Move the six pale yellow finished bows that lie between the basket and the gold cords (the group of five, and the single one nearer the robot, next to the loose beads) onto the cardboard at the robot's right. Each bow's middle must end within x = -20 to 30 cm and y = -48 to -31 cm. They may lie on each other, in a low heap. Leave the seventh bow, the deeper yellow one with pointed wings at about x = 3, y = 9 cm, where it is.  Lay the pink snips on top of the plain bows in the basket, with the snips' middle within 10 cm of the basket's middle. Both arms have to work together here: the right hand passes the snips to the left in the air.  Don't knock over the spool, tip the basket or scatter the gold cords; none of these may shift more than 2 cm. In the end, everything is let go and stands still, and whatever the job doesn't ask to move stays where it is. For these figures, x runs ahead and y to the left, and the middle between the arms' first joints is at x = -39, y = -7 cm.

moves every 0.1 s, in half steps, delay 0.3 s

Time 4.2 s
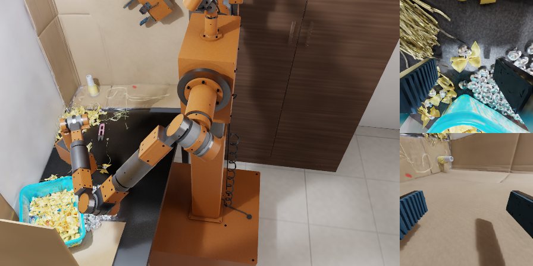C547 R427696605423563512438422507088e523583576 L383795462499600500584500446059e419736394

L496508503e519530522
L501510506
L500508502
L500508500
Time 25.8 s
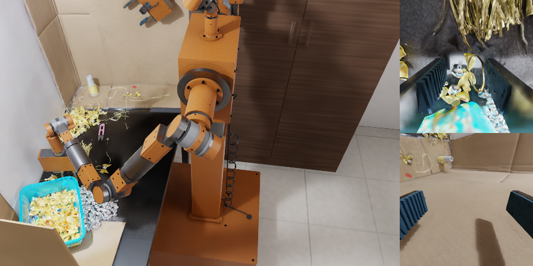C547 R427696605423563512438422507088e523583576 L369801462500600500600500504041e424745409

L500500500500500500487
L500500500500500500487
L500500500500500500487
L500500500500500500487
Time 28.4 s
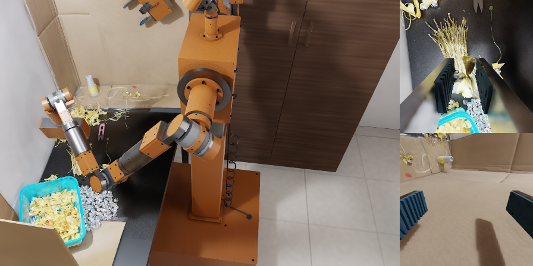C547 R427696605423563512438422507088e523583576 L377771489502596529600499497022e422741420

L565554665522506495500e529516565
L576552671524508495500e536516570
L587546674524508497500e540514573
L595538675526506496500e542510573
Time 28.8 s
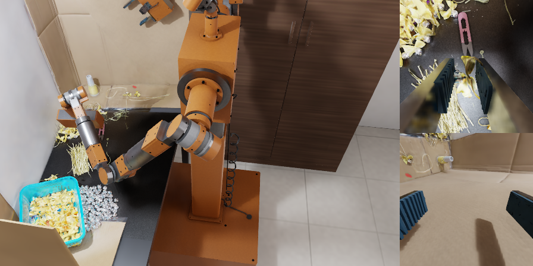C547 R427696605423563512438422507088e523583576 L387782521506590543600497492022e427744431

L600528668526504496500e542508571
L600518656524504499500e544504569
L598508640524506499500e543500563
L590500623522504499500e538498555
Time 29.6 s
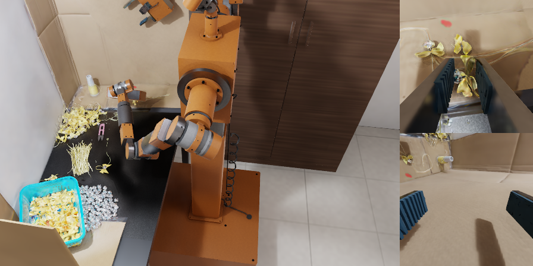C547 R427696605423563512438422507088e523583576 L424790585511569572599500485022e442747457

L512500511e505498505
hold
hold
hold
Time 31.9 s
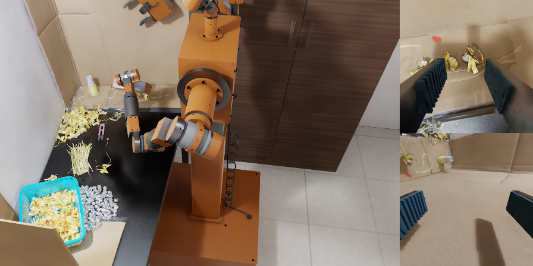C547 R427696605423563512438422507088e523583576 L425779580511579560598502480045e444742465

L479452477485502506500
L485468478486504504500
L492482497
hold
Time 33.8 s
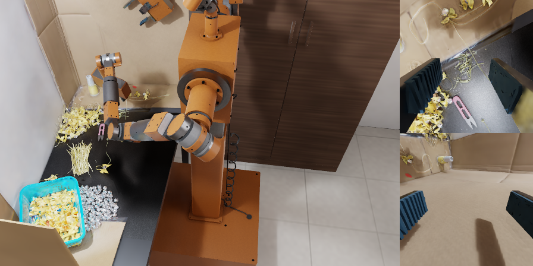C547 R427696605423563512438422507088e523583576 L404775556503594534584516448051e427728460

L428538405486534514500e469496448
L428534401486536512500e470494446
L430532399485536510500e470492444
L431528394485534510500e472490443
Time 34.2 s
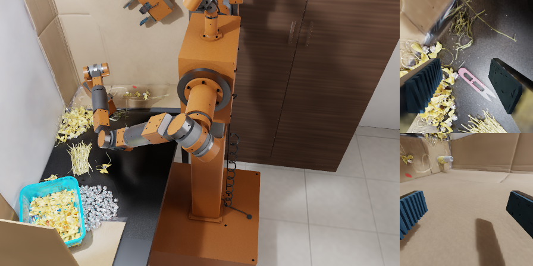C547 R427696605423563512438422507088e523583576 L390784538500597524566518427051e421727450

L433524392487536508500e474490441
L437520392487536506500e474488441
L439516391487534506500e476486443
L443510395488532504500e478484444
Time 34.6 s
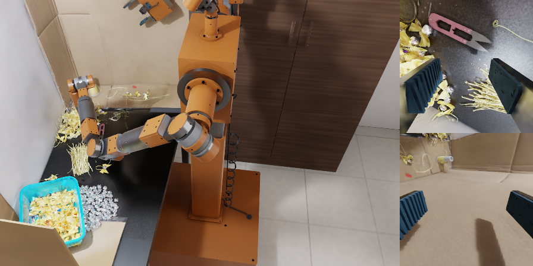C547 R427696605423563512438422507088e523583576 L376790516499599514541513410051e415725438

L447508396488530504500e480484446
L450504400488530504500e483484450
L457502407490528501500e486484454
L462500414492524499500e488484457
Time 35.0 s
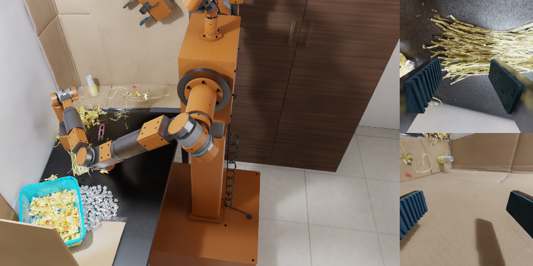C547 R427696605423563512438422507088e523583576 L364793494498600505517505402051e410722427

L467500422492522499500e491484463
L470498431494518499500e491486467
L476496443494516499500e494488471
L482496454496512501500e495492476
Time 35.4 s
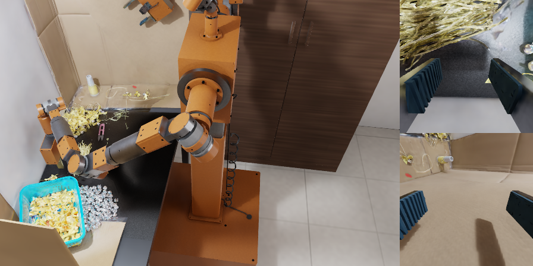C547 R427696605423563512438422507088e523583576 L356793476498600499497499400051e408719417

L487496467498508500500e497494480
L493498481e499496490
L497500494e500498498
hold
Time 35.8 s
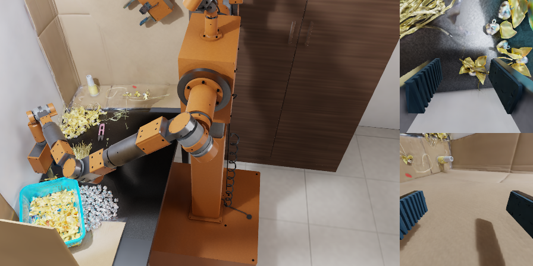C547 R427696605423563512438422507088e523583576 L352793464499600495488495401051e407717413

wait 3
L500504500
L498506500500502502500
L498508502
L500510502e517536518
L498508502e519542522
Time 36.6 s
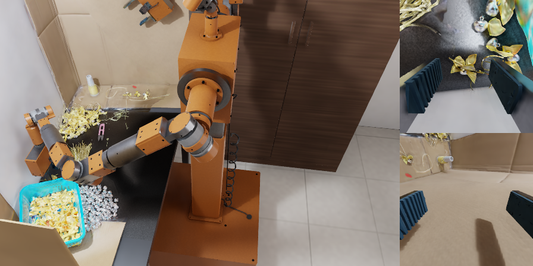C547 R427696605423563512438422507088e523583576 L351793464498600495488495401051e407718412

L505514507
L501510506
L498508502
L498508502502500502500e511522509
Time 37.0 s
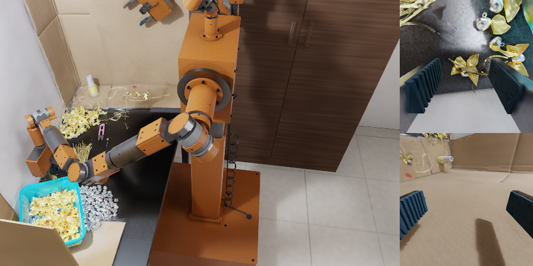C547 R427696605423563512438422507088e523583576 L351795464498600495486495401051e409723414

L500508502e513526508
L504512501
L500510500
L500510500
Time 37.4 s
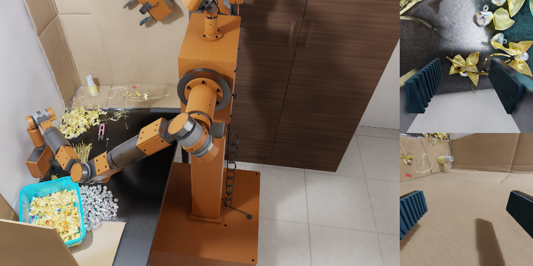C547 R427696605423563512438422507088e523583576 L350797464497600496487495401051e410725415

L500510500
L500506500
L500506500e507510509
L500508500e508512511
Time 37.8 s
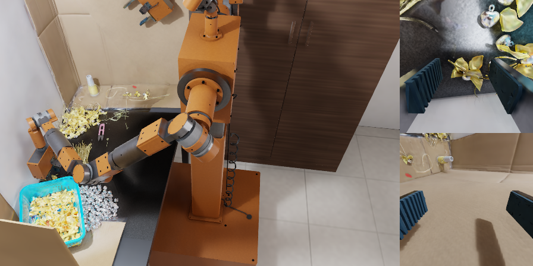C547 R427696605423563512438422507088e523583576 L350799464497600496487496401051e411727416

L502512502
L500510502
L500508500
L500504500
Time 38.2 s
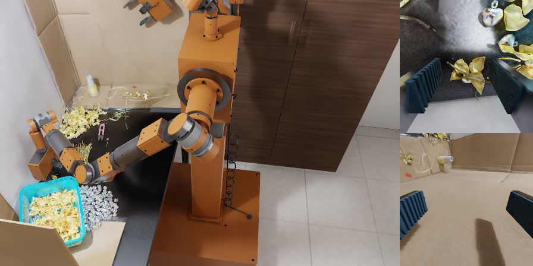C547 R427696605423563512438422507088e523583576 L350800464497600496487495401051e412728417

L500504500
L500506500
L500508500
L500506500
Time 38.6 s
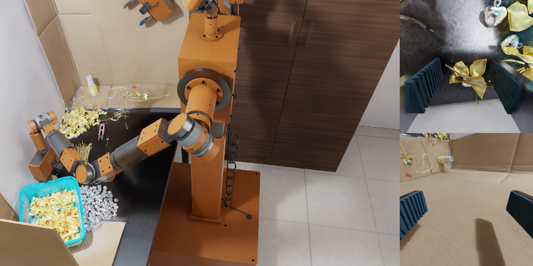C547 R427696605423563512438422507088e523583576 L350801464497600496487495401051e413728417

L500506500
L500506500
L502506500
L500500500
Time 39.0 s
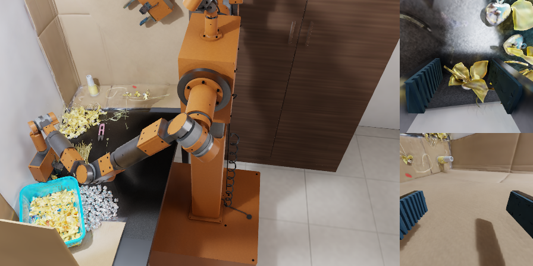C547 R427696605423563512438422507088e523583576 L350803464497600496487496401051e413729417

L500500500
L502500500
L502498500
hold
hold
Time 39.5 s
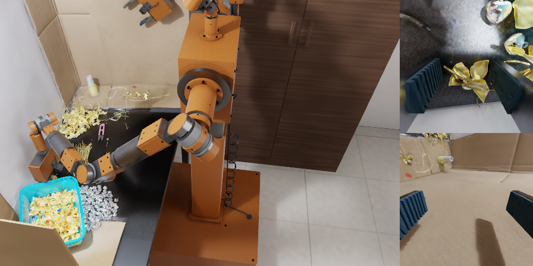C547 R427696605423563512438422507088e523583576 L350803464497600496486496401051e413729417

hold
L500500498
L498500500500500500494
L500500500500500500494
L500498500500500500487
L500500498500500500487
L500500500500500500487
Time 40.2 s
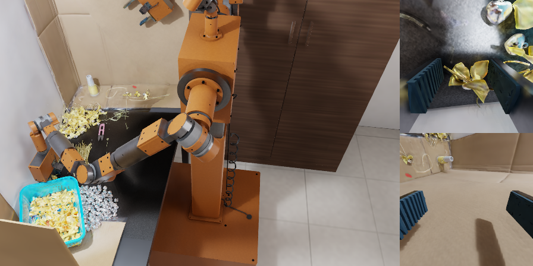C547 R427696605423563512438422507088e523583576 L350803464497600496487496401047e413729417

L500500500500500500487
L500500500500500500487
L500500500500500500487
L500500500500500500494
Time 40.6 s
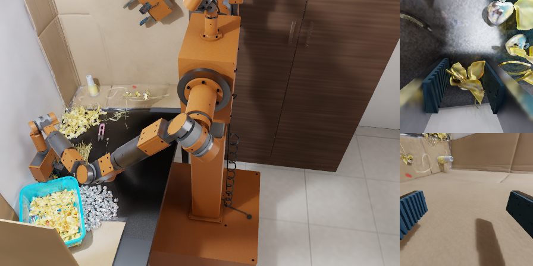C547 R427696605423563512438422507088e523583576 L350802464497600496486496401033e413729417

L500500500500500500494
L502474502500500500494
L505450503500500500504
L521432521500500500504
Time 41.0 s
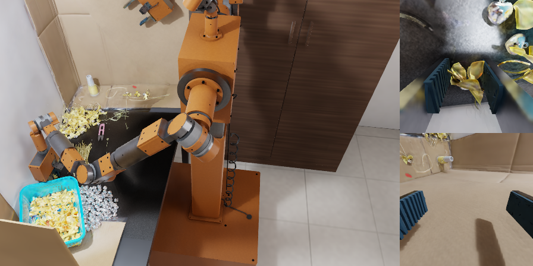C547 R427696605423563512438422507088e523583576 L350802464497600496486496401033e413729417

L537422535500498500504
L537434535507486493500
L535448534512476486500
L532450530512472486500
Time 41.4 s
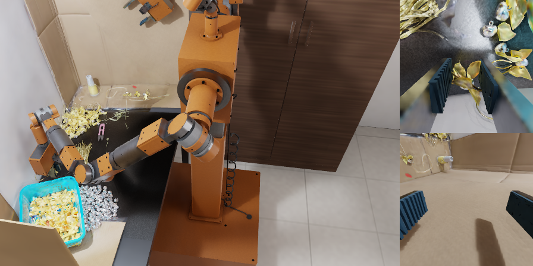C547 R427696605423563512438422507088e523583576 L355790467498600495488495401028e412727417

L533450532512472486500
L535450532512472486500
L535450532512472486500
L532454530512472486500
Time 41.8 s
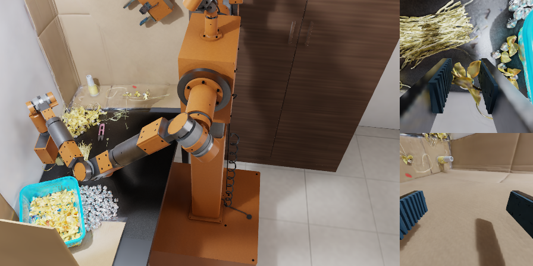C547 R427696605423563512438422507088e523583576 L363780474509600504508504400028e412726419

L530456528512474486500
L516474516507486493500
L503494504
hold
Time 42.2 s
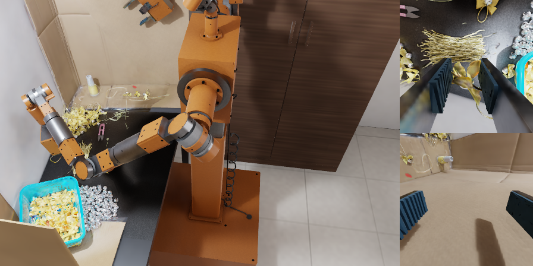C547 R427696605423563512438422507088e523583576 L370769481517597517530511405028e412727421

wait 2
L503502506e500500502
L507512521502496500500e505506509
L516526542502488498500e510514517
L527540563502484498500e518522526
L537550582504482497500e523528533
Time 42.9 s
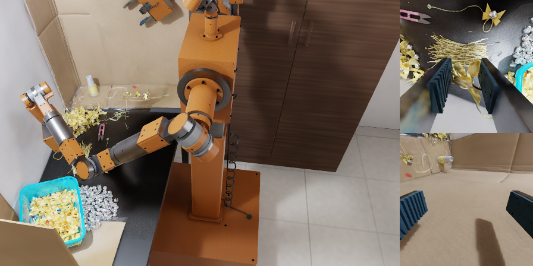C547 R427696605423563512438422507088e523583576 L371769483517597518532512406028e413728423

L548556598505478495500e530534538
L560558613507474495500e534536544
L574556625509472493500e541540547
L585554632511472490500e545540550
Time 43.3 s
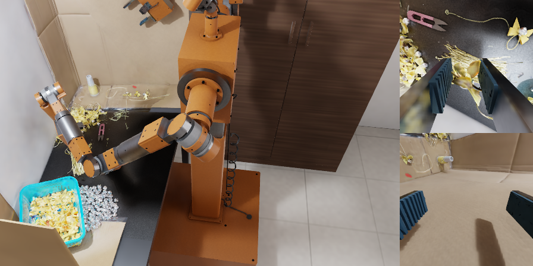C547 R427696605423563512438422507088e523583576 L378779500515596524546514412028e418733429

L596546640514470488500e550538552
L608538643516470486500e555538551
L615526644518470483500e558534553
L620512641520470481500e558530553
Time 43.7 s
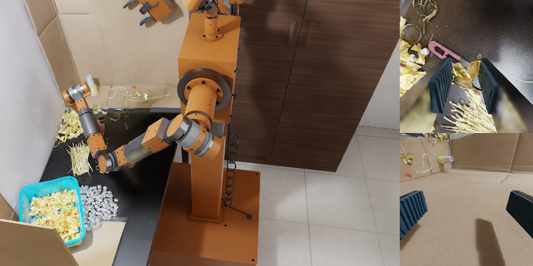C547 R427696605423563512438422507088e523583576 L394790528514592536566518427028e427741439

L623500634519472479500e557526551
L625488628521476477500e557520549
L621476619521478475500e555516545
L613468606519478475500e550512542
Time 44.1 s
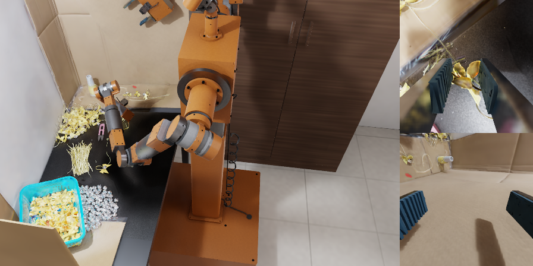C547 R427696605423563512438422507088e523583576 L419793558516584552583517447027e438747450

L602462593517482477500e545510536
L587462575515486478500e541506531
L571466559514488482500e532504524
L552474541508492487500e523502517
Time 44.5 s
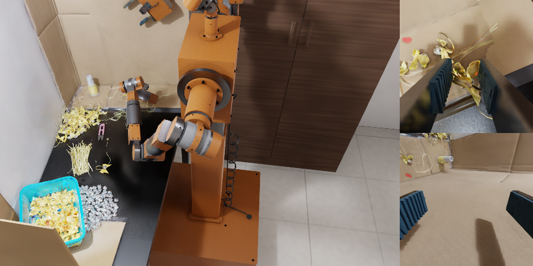C547 R427696605423563512438422507088e523583576 L442787581520572566593508463027e448751458

L531484522505496491500e514500512
L511492509e507500505
hold
hold
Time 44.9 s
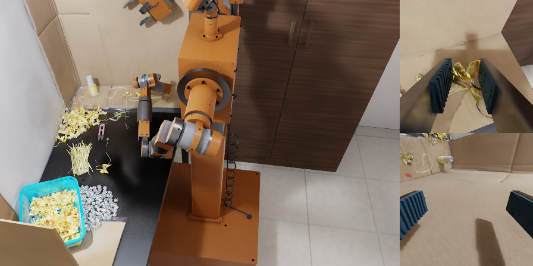C547 R427696605423563512438422507088e523583576 L454781591523565573595501469027e453751462

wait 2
L500512500
L500524500
L500530500e540514511
L500522500e551516515
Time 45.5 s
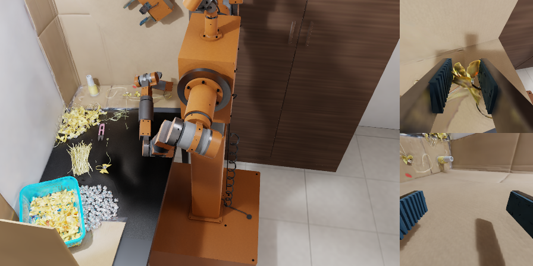C547 R427696605423563512438422507088e523583576 L455781592523564573595500469027e456752463

L506520501
L504522501
L500528500
L500526500e534506511
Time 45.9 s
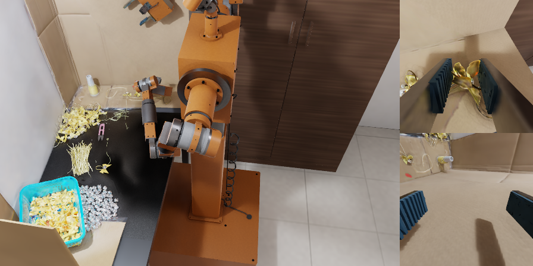C547 R427696605423563512438422507088e523583576 L454787591523564573595500470027e461755463

L500526500e538508513
L506524503
L502528500
L500516498498500500526
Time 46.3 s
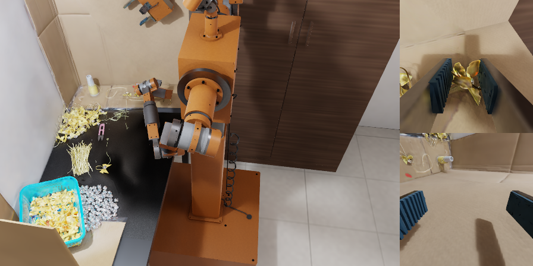C547 R427696605423563512438422507088e523583576 L454794591523564573595501470027e465756464

L500504498498500500526e509500505
L502502500500500500517e510502503
L502500502502500500505
hold
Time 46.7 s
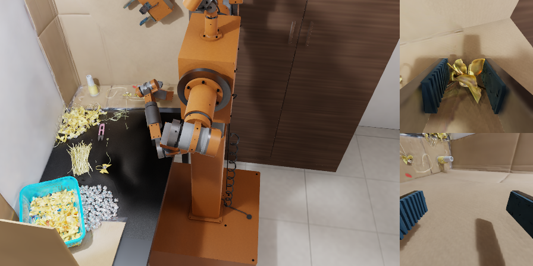C547 R427696605423563512438422507088e523583576 L454796591523565573595501469048e467756465

hold
hold
L492478485498500500500
L486454470
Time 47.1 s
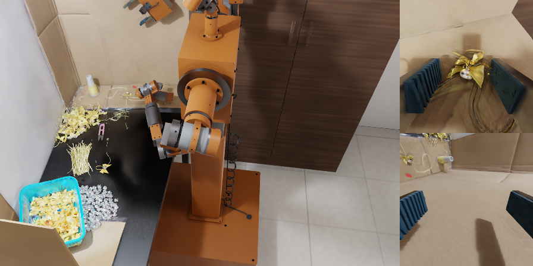C547 R427696605423563512438422507088e523583576 L454796590523565572595500469053e466756465

L468430460485504508500
L457416451472506516500
Re500500500 L466442476486502512495e458468514
L470444476485504510495
Re500500500 L479464477487504506500e459468512
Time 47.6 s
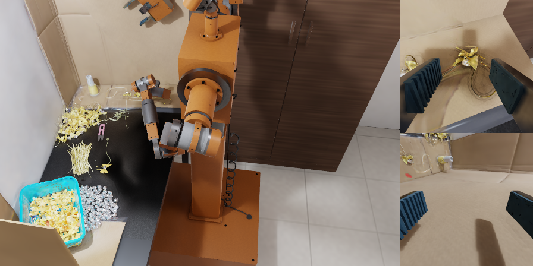C547 R427696605423563512438422507088e523583576 L448785581521575563595501467053e462754465

Re500500500 L485484496e467482494
L479462479485502508500
Re500500500 L477464477485502508500e459462512
Re500500500 L490478501e467478498
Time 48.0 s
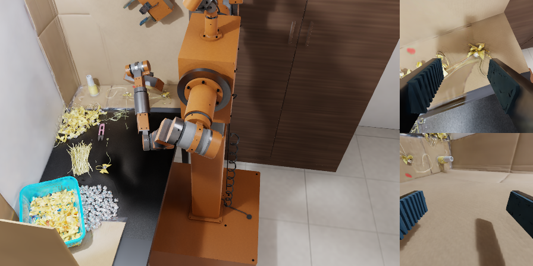C547 R427696605423563512438422507088e523583576 L445775580519579559594503465049e453746468

L483462482489504506500
Re500500500 L479468479487502506500e467462511
Re500500500 L490482499e473478498
Re500500500 Le476488489
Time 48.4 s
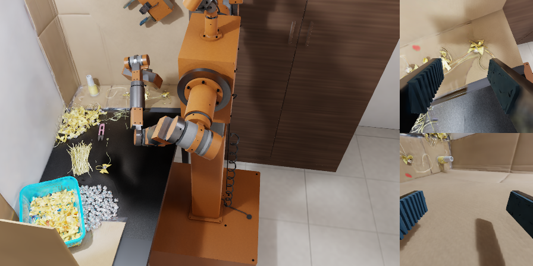C547 R427696605423563512438422507088e523583576 L441772573516586548593503463048e446741468

L479468479487502508500
L479466481487504506500
L490482499
hold
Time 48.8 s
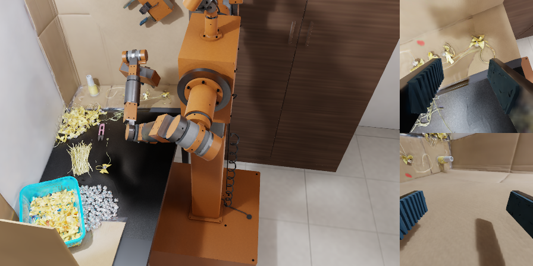C547 R427696605423563512438422507088e523583576 L438767571514589543593503462048e440735469

hold
hold
hold
L455530466490488501500e487506482
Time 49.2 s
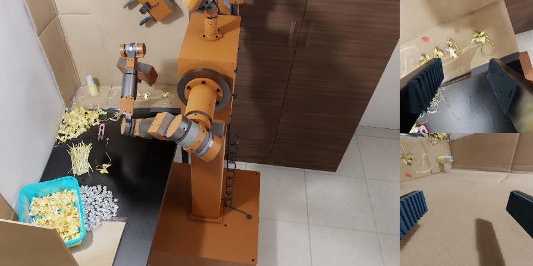C547 R427696605423563512438422507088e523583576 L437763572514589543592504462048e436731467

L344598366462456501500e457514437
L233652230432418501500e424516385
L320596305456444502500e448510418
L322572250452434503500e446502400
L375546313464450501500e460496431
L356538229452434503500e452490400
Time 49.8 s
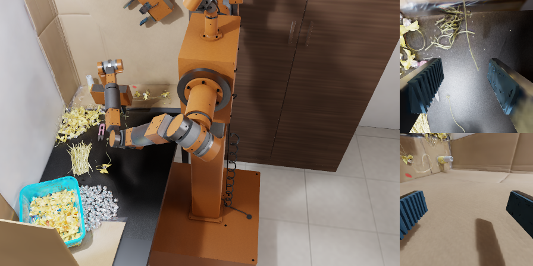C547 R427696605423563512438422507088e523583576 L399786532501599513600499502048e427733454

L410514319468454502500e469492436
L411504280466446503500e466488418
L435494309470452502500e472486431
L462496386482474502500e484490458
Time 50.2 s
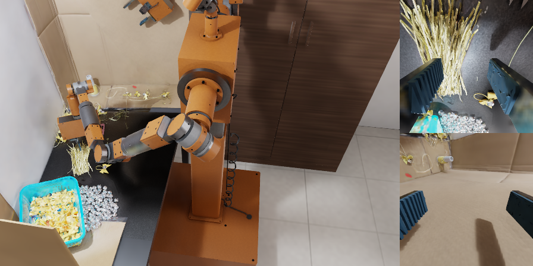C547 R427696605423563512438422507088e523583576 L372793484500598482590508543048e419732438

L494498485
hold
hold
hold
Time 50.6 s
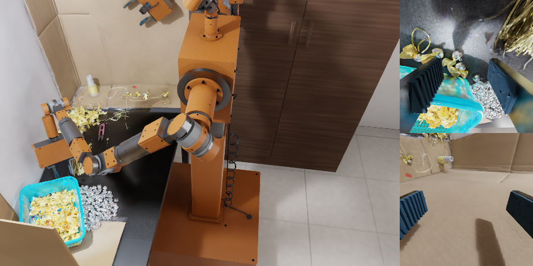C547 R427696605423563512438422507088e523583576 L364792461504595470580515559048e415731427

hold
L499506490
L495510480
L492512475
L493512477500498498500
L495514478
L495516476
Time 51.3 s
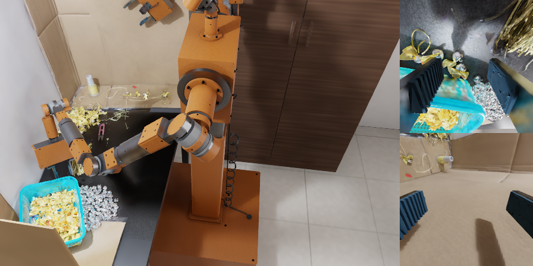C547 R427696605423563512438422507088e523583576 L363794459504596471580515558048e415731426

L495514480
L498516488
L501520492
L503522492
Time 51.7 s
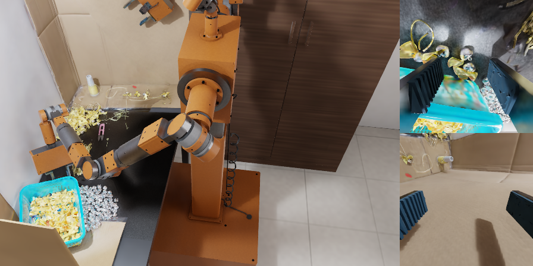C547 R427696605423563512438422507088e523583576 L362797455504596471580514558048e416732423

L503522492
L501514494500500500494
L500504498500500500494
L500502500500500500487
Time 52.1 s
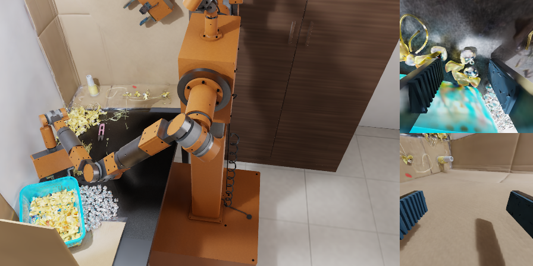C547 R427696605423563512438422507088e523583576 L363800454505596471580514559048e416733422

L502502500500500500487
L502502500500500500487
L502502500500500500487
L502502500500500500487
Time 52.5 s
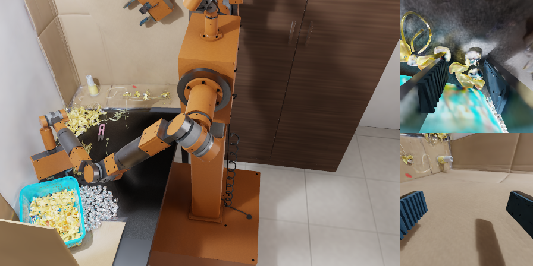C547 R427696605423563512438422507088e523583576 L362800453503596471579515559034e416734422

L502502500500500500487
L502502500500500498487
L500502500500500498488
L500502500500500500490
